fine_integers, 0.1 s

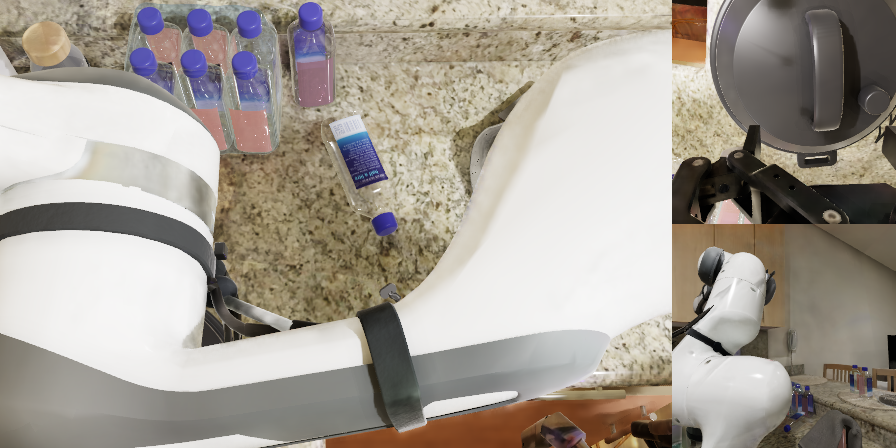R 640 -196 371, 3 0 -100, 100 9 2, 89. Camera 452 -14 967, -3 -42 -91, -100 7 0
63966,-19590,37106,21059,23042,240,8860

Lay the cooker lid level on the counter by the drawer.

65311,-19574,37319,21284,23080,75,8860
